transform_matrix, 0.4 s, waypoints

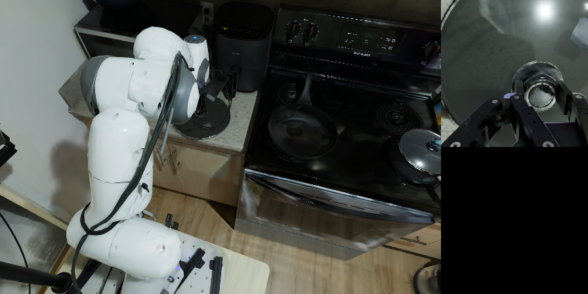R 628 80 52, -1 0 -100, -99 12 1, 41. Camera -63 -241 892, 52 17 -83, 32 -95 0
matrix: -0.122 -0.992 -0.006 0.628 -0.992 0.122 0.005 0.080 -0.004 0.007 -1.000 0.052; gripper: 0.041

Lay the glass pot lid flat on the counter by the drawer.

matrix: -0.122 -0.993 -0.002 0.629 -0.993 0.122 0.004 0.080 -0.004 0.003 -1.000 0.046; gripper: 0.001
